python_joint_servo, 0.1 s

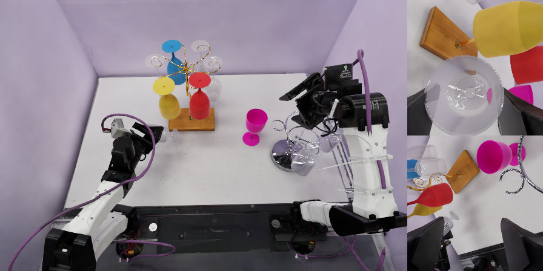R joints 6 70 102 -78 -3 61, 258 -234 370, 69 13 -71, -54 -56 -63, 71. L joints -12 48 19 15 0 -58, 305 209 177, 95 -21 -24, 8 -57 82, 69. Camera -204 25 954, 53 0 -84, -2 -100 -2
right.servo_j([0.103, 1.228, 1.786, -1.360, -0.057, 1.058])
right.gripper.move(0.071)
left.servo_j([-0.210, 0.839, 0.325, 0.262, 0.006, -1.004])
left.gripper.move(0.069)

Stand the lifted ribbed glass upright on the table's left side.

right.servo_j([0.042, 1.272, 1.866, -1.481, 0.070, 0.987])
right.gripper.move(0.072)
left.servo_j([-0.107, 0.939, 0.405, 0.193, 0.044, -0.790])
left.gripper.move(0.027)
